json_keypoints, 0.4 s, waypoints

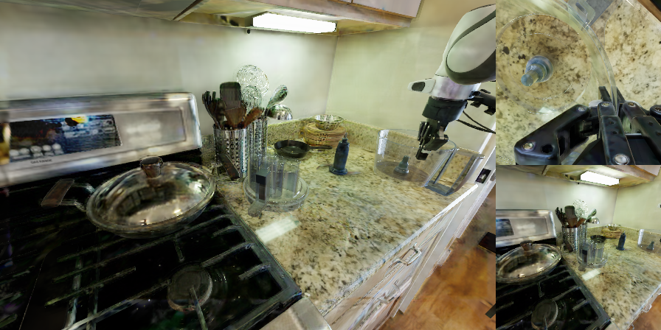R 433 -196 121, 4 -8 -100, -64 77 -9, 7. Camera 199 507 365, 78 -42 -46, -47 -88 0
{"arm": {"points": [428.2, -186.2, 240.7, 442.0, -206.3, 122.4, 424.7, -185.5, 120.0]}}

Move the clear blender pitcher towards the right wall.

{"arm": {"points": [436.9, -190.4, 242.4, 449.8, -205.8, 123.6, 436.9, -190.6, 122.0]}}
